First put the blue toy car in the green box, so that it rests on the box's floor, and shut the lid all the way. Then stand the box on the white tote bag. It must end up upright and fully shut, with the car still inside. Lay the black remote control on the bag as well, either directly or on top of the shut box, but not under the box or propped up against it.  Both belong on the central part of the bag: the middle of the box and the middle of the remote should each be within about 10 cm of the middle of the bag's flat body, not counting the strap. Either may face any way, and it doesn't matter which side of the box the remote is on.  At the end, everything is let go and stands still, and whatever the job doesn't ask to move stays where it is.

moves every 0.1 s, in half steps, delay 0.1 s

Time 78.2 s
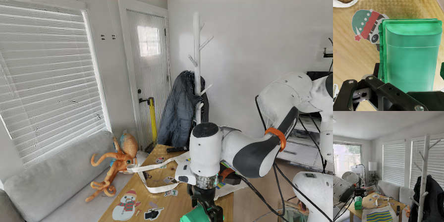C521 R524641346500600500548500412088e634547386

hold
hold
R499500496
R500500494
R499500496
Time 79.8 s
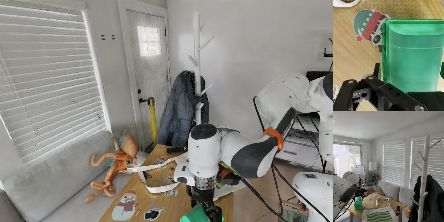C521 R523642346501600501549500413088e632548387

R498532493
R498532493
R498532493
R498526493
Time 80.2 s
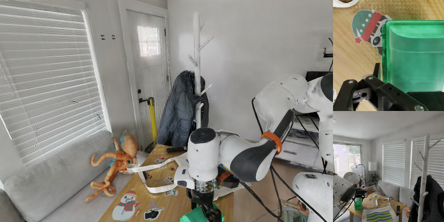C521 R523645346502600501549500413088e631548387

R496520493
R496514493499502504460
R496510493499502504460
R498510493499502504460
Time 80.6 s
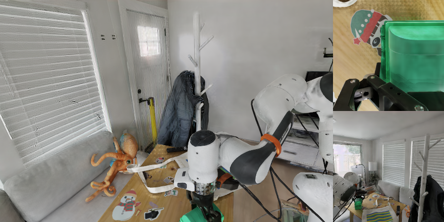C521 R523647346502600501550500413081e631547387

R498510493499502504460
R498510493499502504460
R499510496500502502460
R501510496
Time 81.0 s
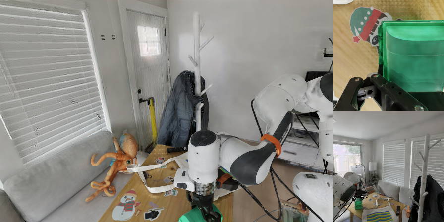C521 R523647346501600500550500413078e631547386

R502510499
R504510499
R504510499
R504502499
R504494499
R504486499
R504478499
R504470499
R504462499
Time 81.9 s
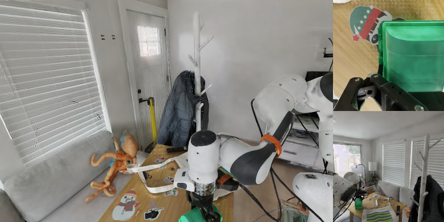C521 R522647345500600500549500413078e631547386

R506456501
R507452504
R507450506
R507450504
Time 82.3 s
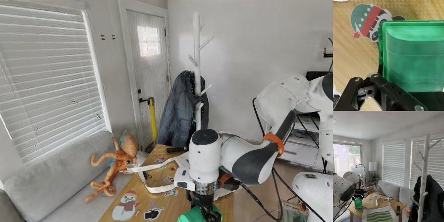C521 R522644345499600501550502413078e631547386

R510458502e518500501
R510464501495504497490e516500500
R513470499495502497490
R513472499495502495490
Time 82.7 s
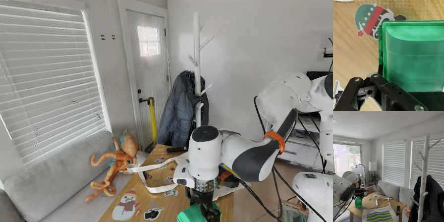C521 R521642345498600502549503413078e632547385

R513474499495502495490
R513474497495502495490
R508476500
R506482501
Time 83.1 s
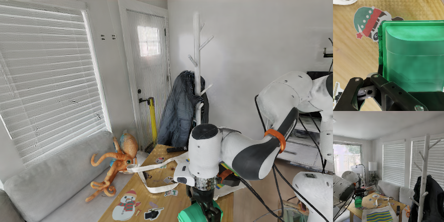C521 R522640345500600501548501412078e633546385

R504490501
hold
hold
hold
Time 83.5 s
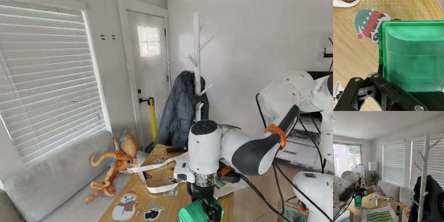C521 R523638346501600500548500412078e634547385

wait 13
R512492526
R525482550
R532478562
R541474574
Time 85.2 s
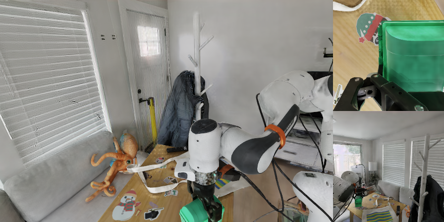C521 R525638348502600500548499412078e636547386

R548474580
R553476585500496506490
R541482566502496507490
R541486566502496507490e573530514
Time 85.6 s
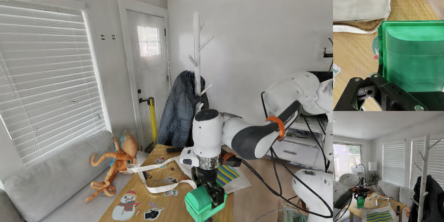C521 R531635360502600499547498412078e644551389

R543490568503496505490e570528507
R548492580505496503490
R539494568505496503490
R540494570505498503490
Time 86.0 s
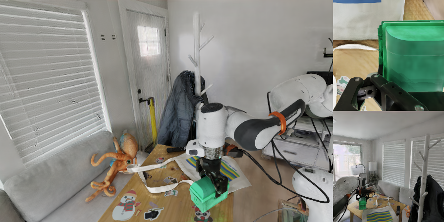C521 R536635370502600498548497412078e653554390

R544494573505498503490
R547494582505498503490
R539494568505496505490
R540496570505496505490
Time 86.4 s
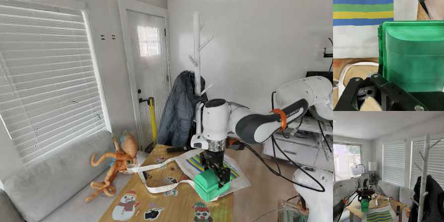C521 R542634380502600498548497412078e660557390

R541498574505496505490e556528491
R547498584505498503490e556526489
R538500569
R540500572
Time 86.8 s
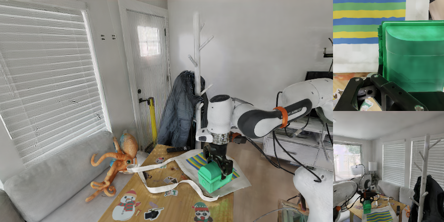C521 R548634390501600498549498413078e667560388

R541500576
R544500585
R535498573
R532508570
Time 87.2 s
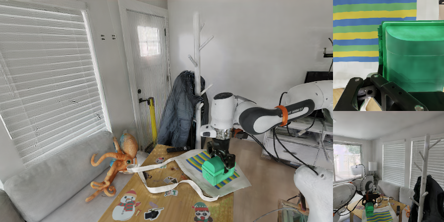C521 R554635399501600499549498413078e673562387

R527516565
R526520560
R519526548e515510498
R511528538e511508499
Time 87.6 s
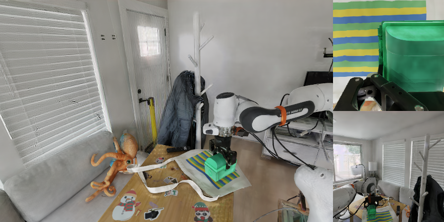C521 R559637407501600498549498413078e676565386

R503528528
R499528522505498503490
R496526517505498503490
R496520516505498503490
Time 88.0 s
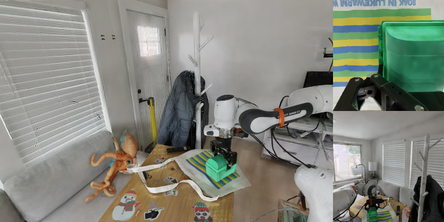C521 R561641409502600497549497413078e677566386

R494518515507498504490
R492518515507498504490
R492520515507498504490
R493518513507498504490
